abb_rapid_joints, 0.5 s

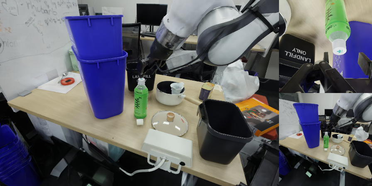R joints 22 11 -8 -129 -31 170 41, 637 165 244, 53 0 -85, -1 100 0, 56. Camera 258 510 469, 65 -54 -53, -62 -78 3
MoveAbsJ [21.5,11.4,-8.5,-128.8,-30.6,169.6,40.5], vmax, fine, tool0;
g_MoveTo 56.1;

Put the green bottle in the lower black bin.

MoveAbsJ [21.8,18.6,-10.0,-125.3,-32.0,173.7,42.1], vmax, fine, tool0;
